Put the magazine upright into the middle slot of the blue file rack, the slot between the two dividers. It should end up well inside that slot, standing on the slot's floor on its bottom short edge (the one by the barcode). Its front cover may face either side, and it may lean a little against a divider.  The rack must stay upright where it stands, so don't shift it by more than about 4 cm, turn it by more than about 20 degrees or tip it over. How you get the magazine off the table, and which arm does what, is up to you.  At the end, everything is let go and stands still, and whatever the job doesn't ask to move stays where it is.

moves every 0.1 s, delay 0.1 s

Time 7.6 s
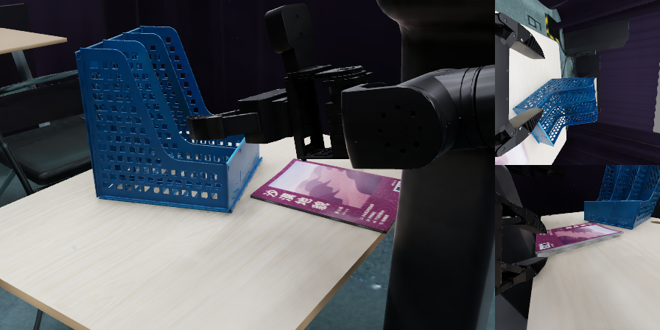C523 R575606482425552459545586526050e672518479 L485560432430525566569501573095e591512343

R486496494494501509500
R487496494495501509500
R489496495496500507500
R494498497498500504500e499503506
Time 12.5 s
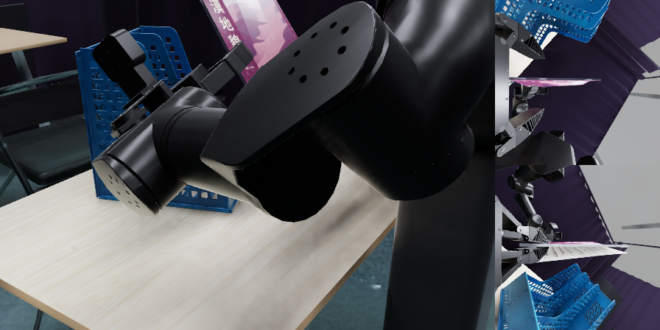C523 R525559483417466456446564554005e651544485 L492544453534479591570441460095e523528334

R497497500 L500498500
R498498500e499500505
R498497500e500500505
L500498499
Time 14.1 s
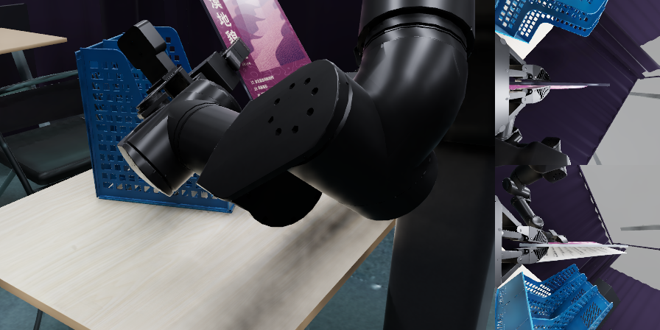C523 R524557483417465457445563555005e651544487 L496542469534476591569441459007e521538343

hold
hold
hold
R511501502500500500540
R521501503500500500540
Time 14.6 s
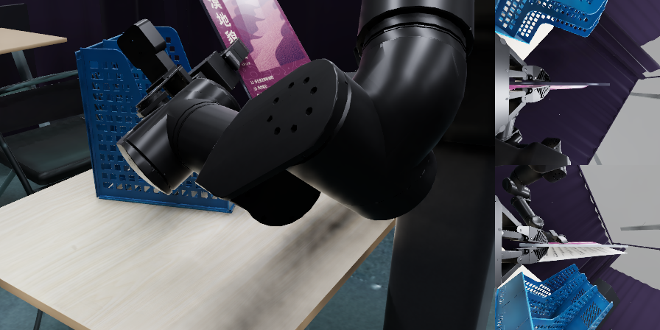C523 R524557483417465457445562555008e651543487 L496542469534477591569441459005e520538343

R529505508500500499540
R532507511500499499540
R519499517502495497540
R505490521505492495540
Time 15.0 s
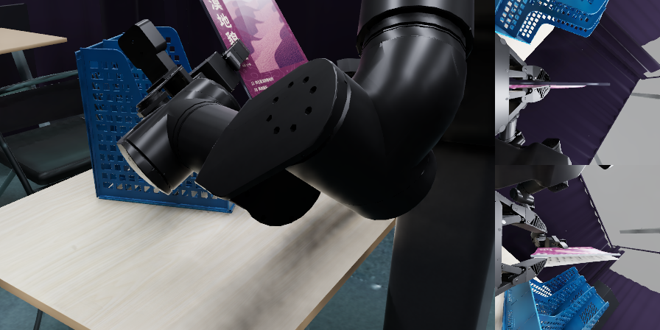C523 R535557487418465455443562554060e656539490 L496542470534477591570441459005e520537343

R489477524508489496527
R480472525508487495514
R476468527509486496505
R477469527510486496500
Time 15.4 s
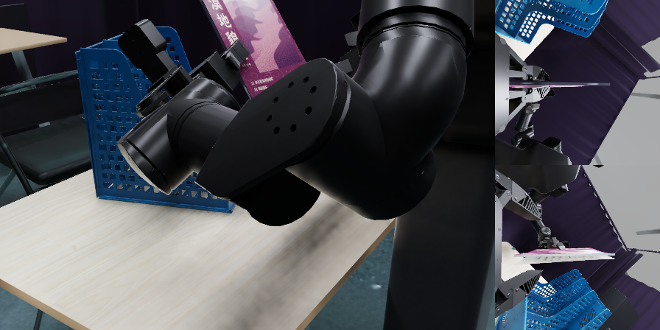C523 R531548496425475439439562549094e654536509 L496542470534477591570441459005e520537343

R476469527510487496500
R476469528510487495500
R475470529510486495500
R475469528509486496500
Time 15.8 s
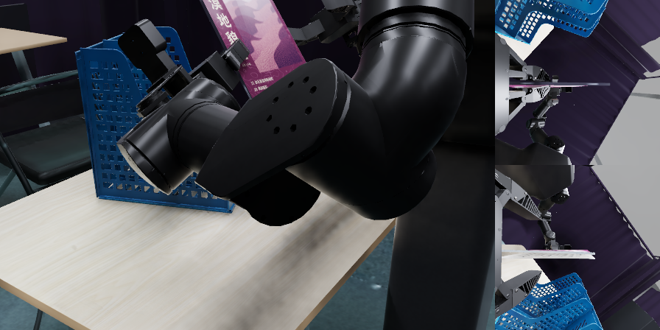C523 R521535506439488422433560544095e641532532 L496542470534477591570441459005e520537343

R484482518505493498500
R494494507
R500504500
R500503501
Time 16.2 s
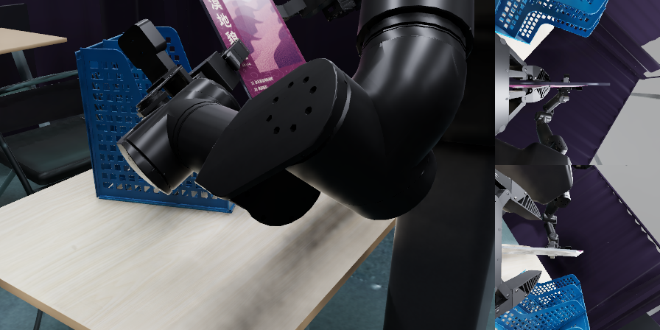C523 R516528512446495416430558541095e630528543 L496542470534477591570441459005e520537343

R500502501
R500502501
hold
hold
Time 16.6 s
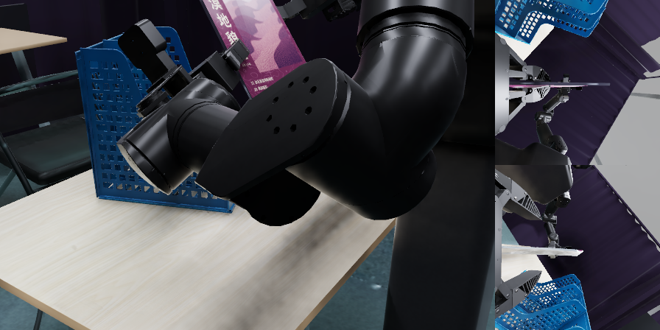C523 R516529512446495416430559541095e629528543 L496542470534477591570441459005e520537343

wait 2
R483504486500501499460
R466508473500501499460
R469503467499499501460
R477499472499499501460
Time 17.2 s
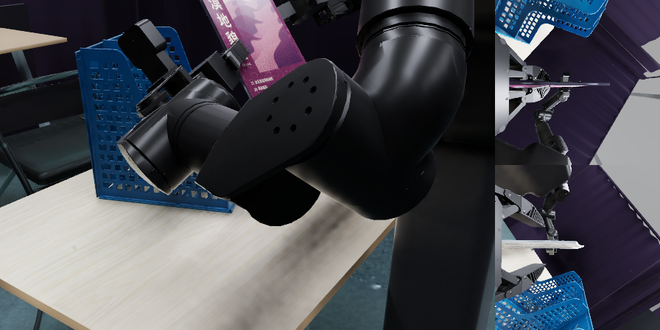C523 R508531506445497417432560543066e624532542 L496542470534477591570441459005e520537343

R487497482499500501460
R494497489499500501460
R497497495499500501465
R498497496499499501480
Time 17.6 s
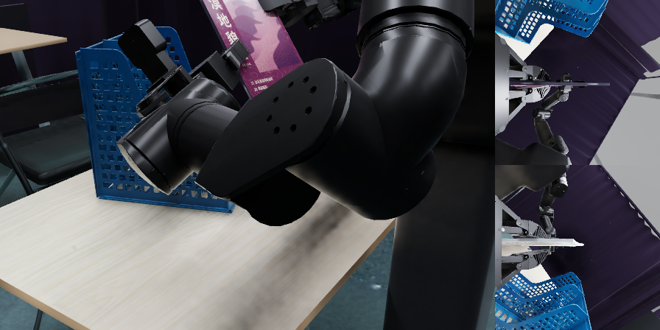C523 R504532501445497417432560543020e620535540 L496542470534477591570441459005e520537343

R498498497499499501493
R499498497499500501495
R499498497499500500495
R499498497499500500495
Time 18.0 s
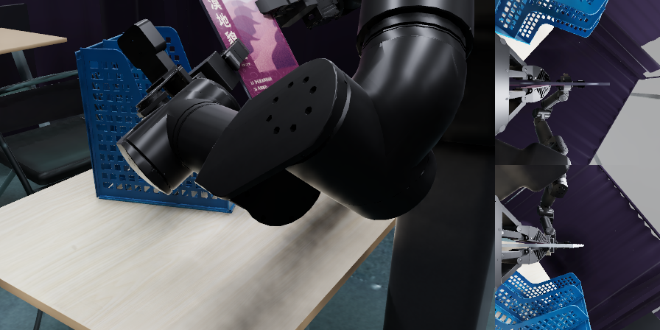C523 R504531500445496417432560542006e619535540 L496542470534477591570441459005e520537343

R499498497
R499499498
R499499498
R500498498
R500498498
R500499498
R500499498
R500499498
R500499498
R500499498 L501500498500500500540
R500499498 L501500497500500500540
L496504486500500499538
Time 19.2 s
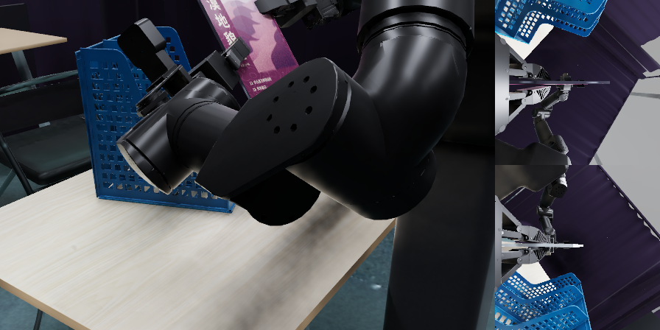C523 R503531500445496417432560542006e619535540 L496542469534477591570441459021e520537342

L491508476500500499520
R501499500502502502495 L487512469499499500508
R502499501503503502495 L486513467
R503500502503504502495 L486513467
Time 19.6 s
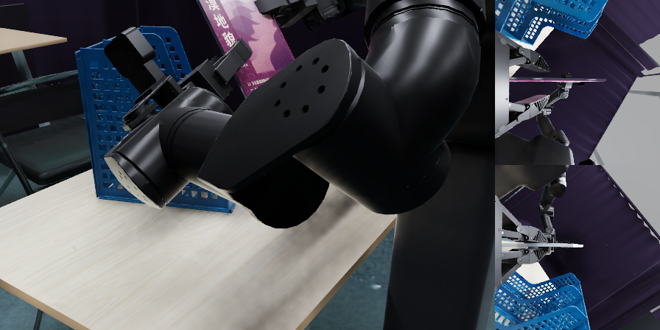C523 R503531499444496417432559543006e620536539 L494543461535475590569442457049e521534339

R504500504505506502495 L487512467
R505502505507507503495 L487512466
R506502505507507503495 L488512469
R505502504505504501495 L491509480
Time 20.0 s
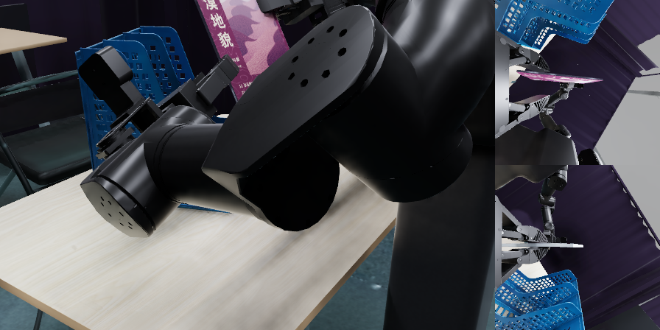C523 R504531500437498422433553552005e626536537 L489547446535476590569442457049e523529334

R506502504507507502495 L496505492
R507502507511512505495 L498503498
R511503505512513506495 L499502499
R511502504512513505495 L499502499
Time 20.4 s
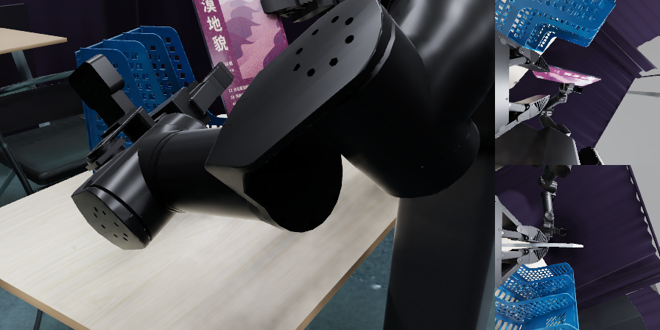C523 R506531501427502432439543567005e635535534 L487548443535476591570442458049e523527333

R511502503511512505495 L499502499
R511501503511512505495 L499502499
R510501503511513505495 L499502499
R509499503511513506495
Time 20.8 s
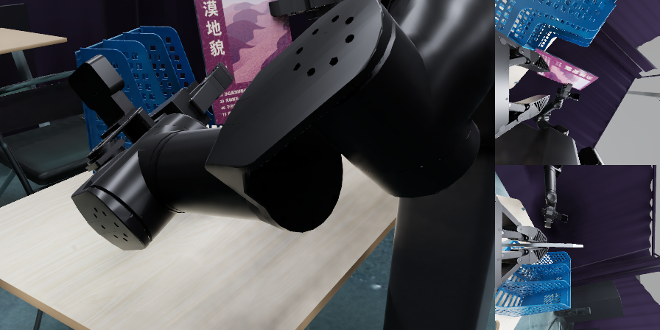C523 R510532503417506445449528581005e646533527 L487548443535476591570442458049e523527333

R509499502509511506495
R508499502508510506495e518500473
R506499502506508504495
R506499502506509504495
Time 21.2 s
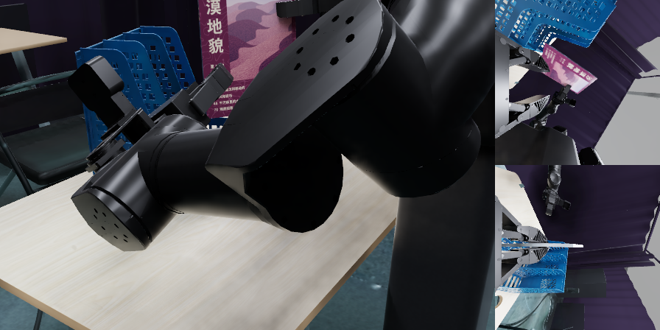C523 R513532505407505463463511592005e655532516 L487548443534476591570441458049e523527333

R506499503508510505495
R506500500506508504495
R503499499503504502495
R501498498
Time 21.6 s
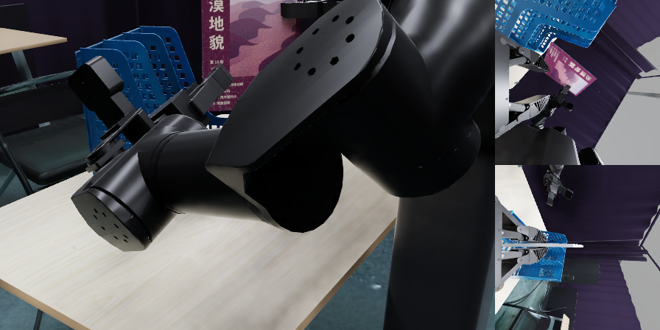C523 R515532506403503474474500597005e659531509 L487548443534476591570441459049e523527333

hold
hold
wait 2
R485501497500504500495
R471503494500509500495
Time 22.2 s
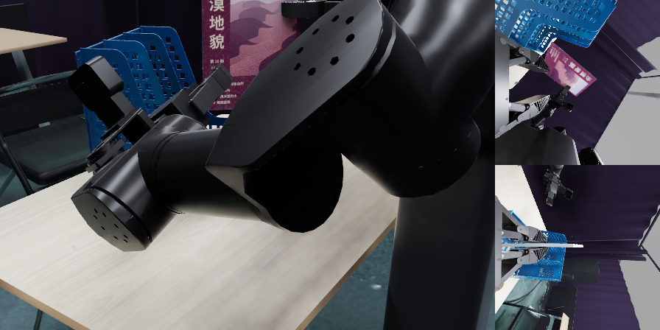C523 R515532505403503475475500597005e660531508 L487548443534476591570441459049e523527333

R467501490500508500495
R466500489499508501495
R465500491500509501495
R467502490500508500495
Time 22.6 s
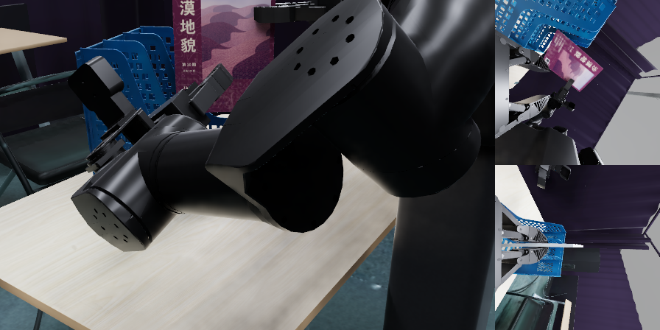C523 R501534503401504491491500600005e647543506 L487548443534476591570441459049e523527333

R467502490500509500495
R466505490499509500495
R470505490499507500495
R474514493500507500495
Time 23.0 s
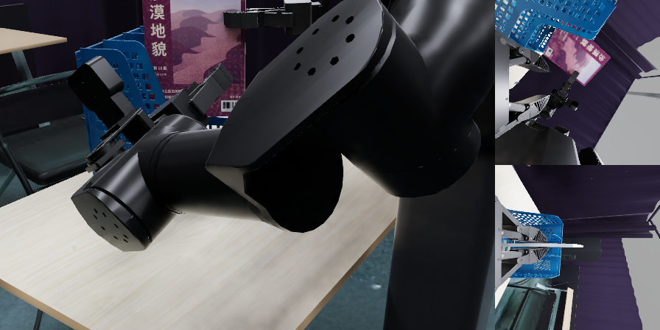C523 R490536501400504503503500600005e634552502 L487548443534476591570441459049e523527333

R475522495499507500495
R484519496499504499495
R492521499499502500495e496500506
R495528503e500499508
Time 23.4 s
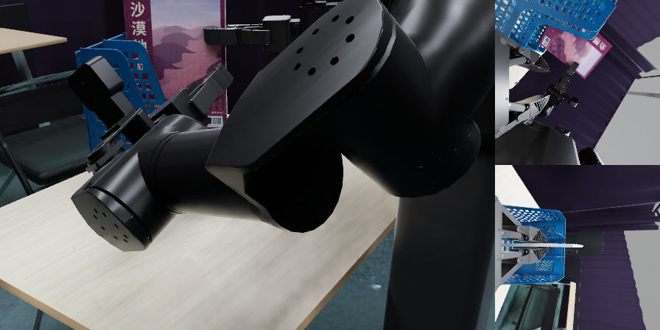C523 R480543499401504513513502599005e625556496 L487548443534476591570441459049e523527333

R497535502500500498495
R500532502
R501527502500500500495
R501525502
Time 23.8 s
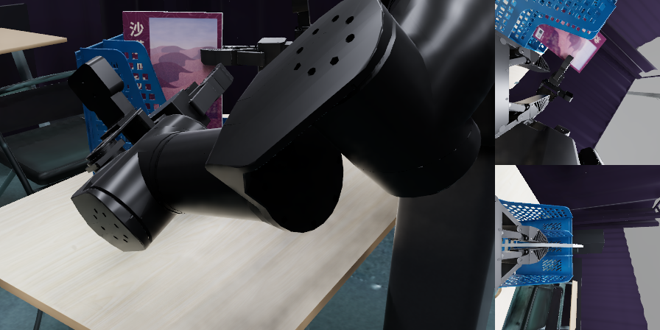C523 R479553499401504514514504599005e625556497 L487548443534476591570441459049e523527333

R501521502e500499510
R500511501e499498512
R501510502501500499495
R501510503
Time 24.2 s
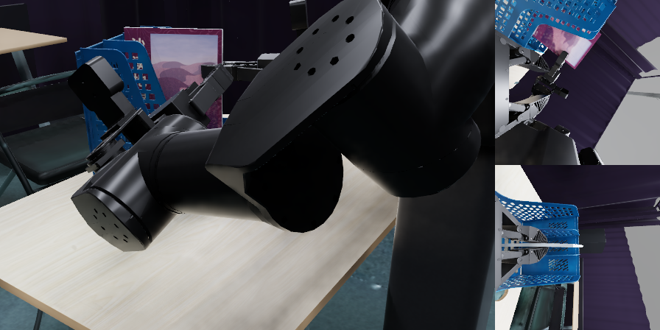C523 R479559500401504514515505599006e625556498 L487548443534476591570441459049e523527333

R501512503
R501510502
R501509502e500498509
R501508502e500498510
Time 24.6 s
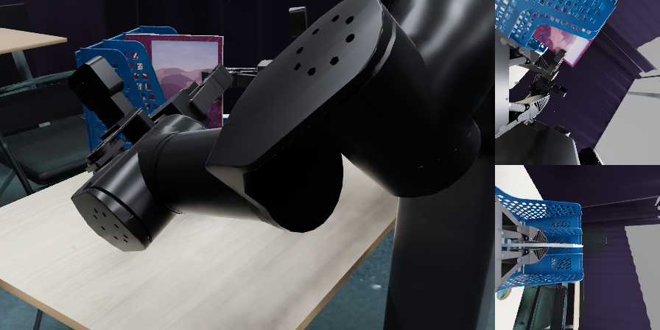C523 R479562500401504515515505599006e625556498 L487548443534476591570441459049e523527333

R501509503501499499495
R501507502
R502504502
R501502502
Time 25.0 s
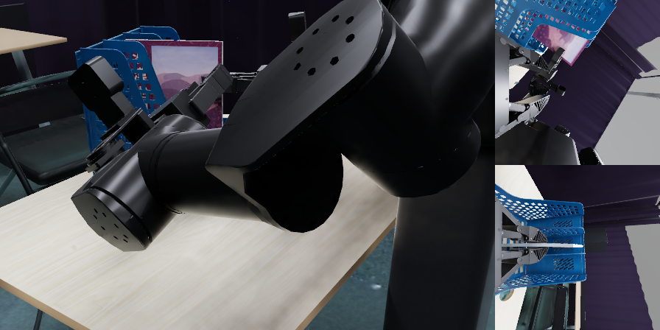C523 R479565500401504515515506599006e624555500 L487548443534476591570441459049e523527333

R501502502
R501502502
R502502502
R501501502
hold
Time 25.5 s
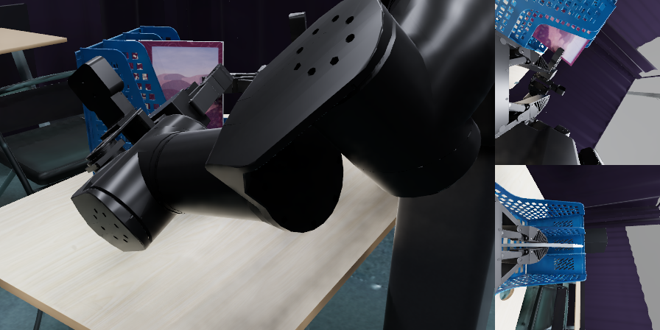C523 R479565501401505514515505599006e624555500 L487548443534476591570441459049e523527333

hold
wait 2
R501500500500500500540
R501500500500500500540
R508501499500500500540
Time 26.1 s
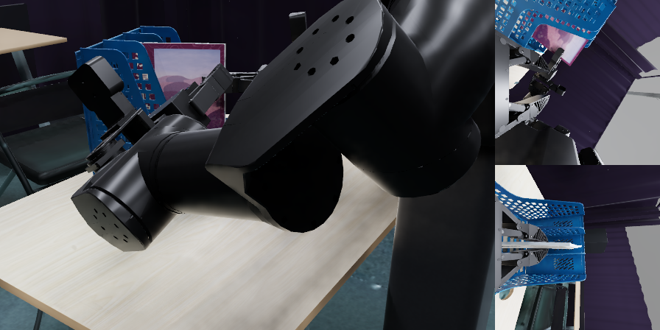C523 R479565501401504514514505599021e625555501 L487548443534476591570441459049e523527333

R516502498500500500529
R527500496500501499517
R533498495500501499509
R533498494
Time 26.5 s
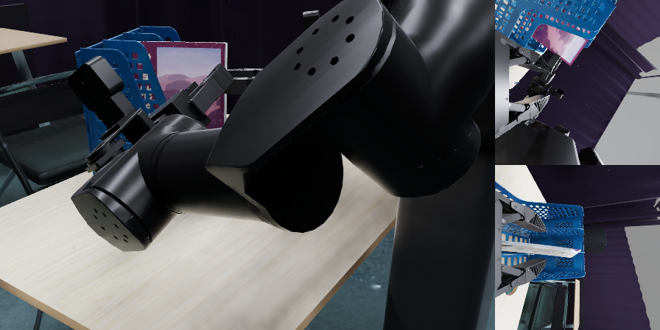C523 R486564500401504515515505599058e631553501 L487548443534476591570441459049e523527333

R520500497
R516499497
R517496498
R517497497
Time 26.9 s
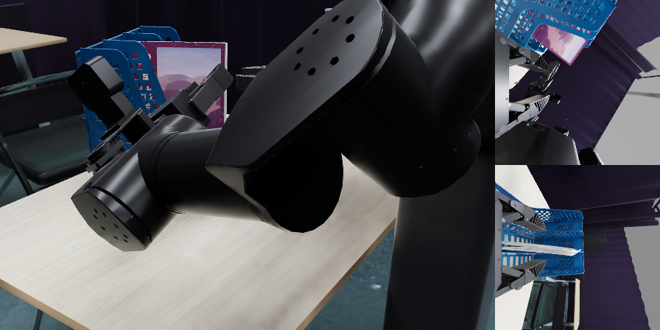C523 R495562498401504514515505599059e639549502 L487548443534476591570441459049e523527333

R514498498
R511499498
R509499499
R508499499
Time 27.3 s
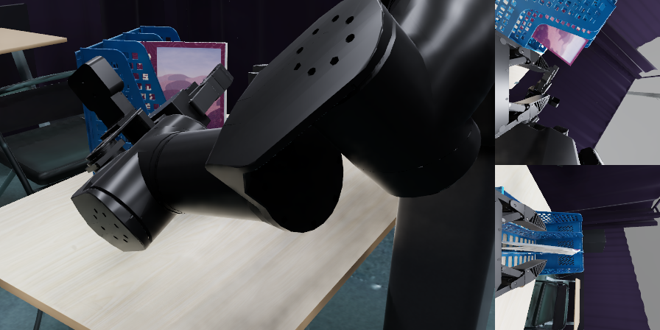C523 R500561498401504514515505599059e644546503 L487548443534476591570441459049e523527333

R508500499
R508500499
R508500499
R506500500
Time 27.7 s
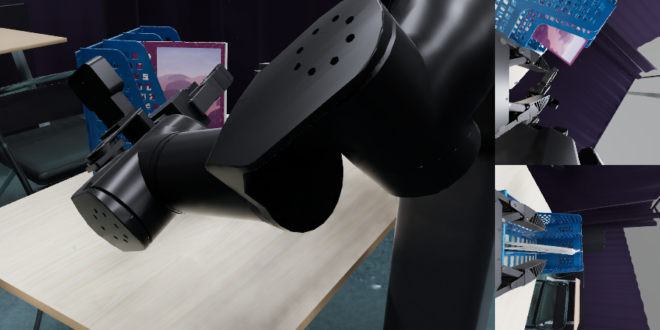C523 R502560497401504514515505599059e646545503 L487548443534476591570441459049e523527333

R503501500
hold
R501502500
R501502500
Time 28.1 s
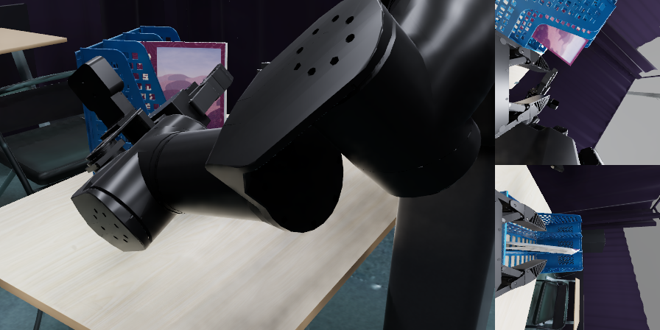C523 R504560497401504514515505599059e647544503 L487548443534476591570441459049e523527333

R501502500
hold
hold
hold
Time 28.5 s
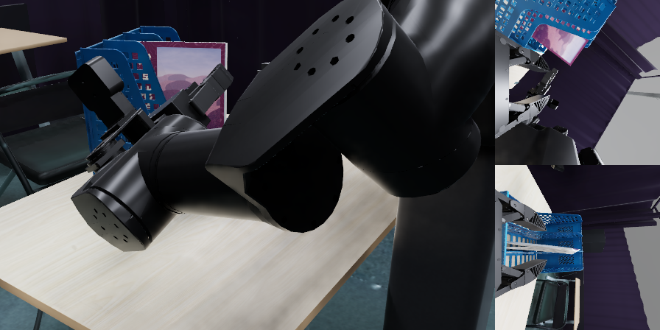C523 R504560497401504515515505599059e647544503 L487548443534476591570441459049e523527333

hold
hold
hold
hold
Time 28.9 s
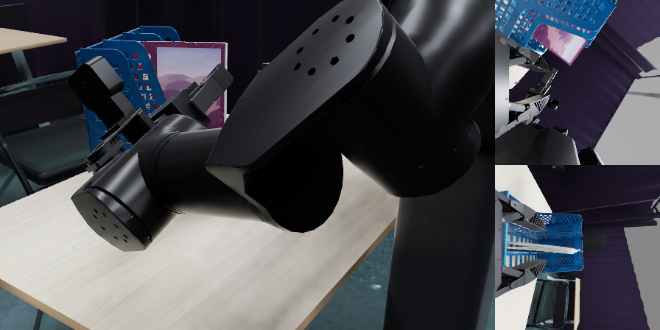C523 R504560497401504515515505599059e647544503 L487548443534476591570441459049e523527333

hold
hold
hold
hold
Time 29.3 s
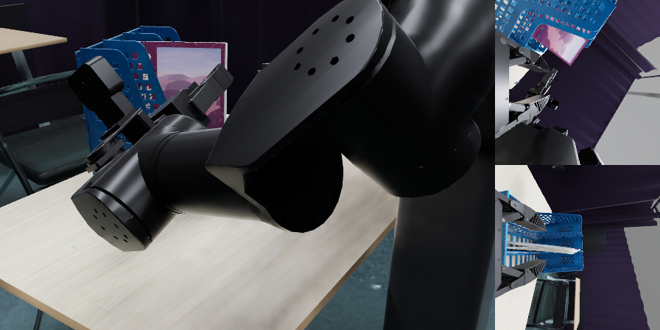C523 R504560497401504515515505599059e647544503 L487548443534476591570441459049e523527333

done
